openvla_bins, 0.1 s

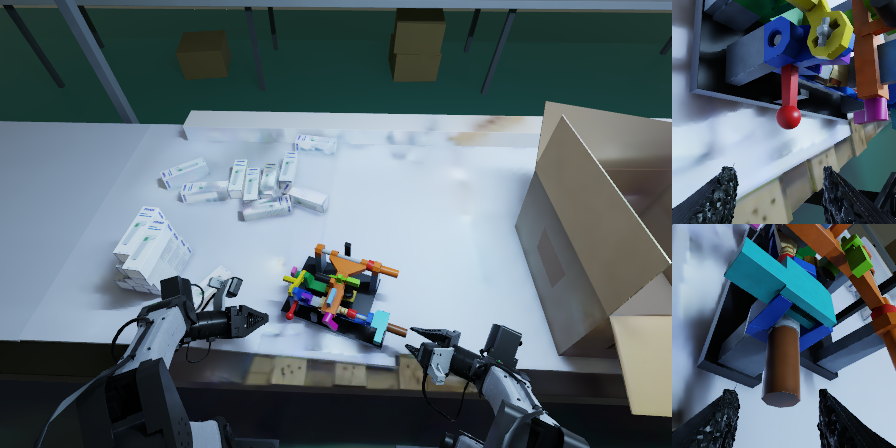R 176 262 784, -77 -23 60, 25 -97 -5, 41. L -178 220 795, 77 7 63, 63 -24 -74, 44. Camera 872, -1 -62 -78

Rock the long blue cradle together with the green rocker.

128 128 128 128 128 128 113 130 128 129 130 128 129 123
